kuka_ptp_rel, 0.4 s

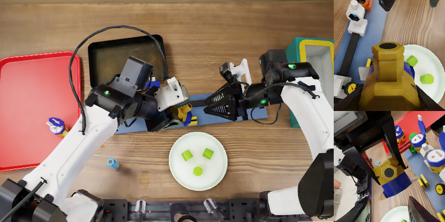R joints 3 93 69 -71 -70 -58, 260 -74 230, -9 94 -33, 81 -13 -57, 38. L joints -28 83 65 -46 37 34, 246 8 196, 4 -70 -71, -94 -27 22, 44. Camera 24 35 906, 31 0 -95, -1 -100 0

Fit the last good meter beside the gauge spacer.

R: GRIP(38.2)
L: PTP_REL {A1 -0.07, A2 0.23, A3 0.38, A4 -0.56, A5 -0.14, A6 0.12}
L: GRIP(32.6)
